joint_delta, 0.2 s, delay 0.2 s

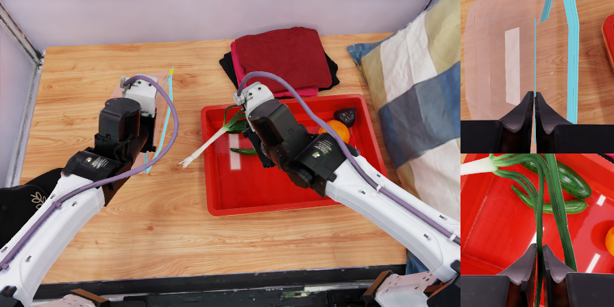R joints 41 89 76 -35 15 5, 331 -76 181, 65 21 -73, 45 -88 15, 5. L joints -22 82 59 -13 -12 0, 392 187 171, 81 -10 -58, -21 -97 -12, 1. Camera 11 17 866, 40 -2 -92, -5 -100 0

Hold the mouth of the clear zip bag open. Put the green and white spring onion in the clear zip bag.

R502485515526543506495 L481485476494540490499
